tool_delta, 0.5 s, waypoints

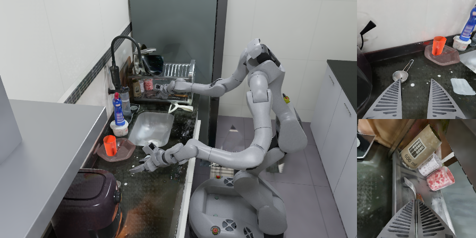R -169 1260 2175, -44 58 68, 21 -67 71, 3. L -223 1171 1263, -68 61 40, 50 0 86, 70. Camera 1327, 0 56 83, 100 0 0

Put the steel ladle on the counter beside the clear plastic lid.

R514486445500500500497 L496512499498503495499
